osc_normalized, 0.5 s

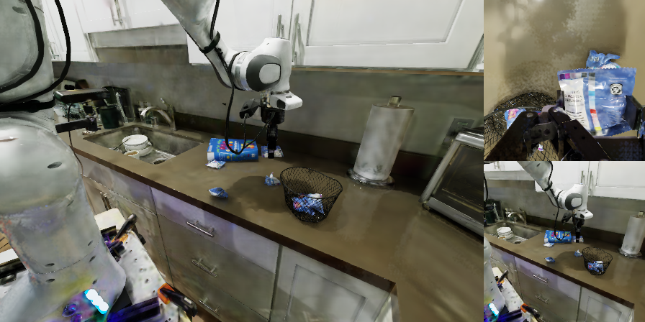R 581 -35 162, 7 2 -100, 79 61 7, 59. Camera 49 -420 448, 63 63 -45, 71 -70 1

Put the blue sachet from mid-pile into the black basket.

[0.005, -0.437, -0.001, 0.007, 0.032, -0.294, 0.55]
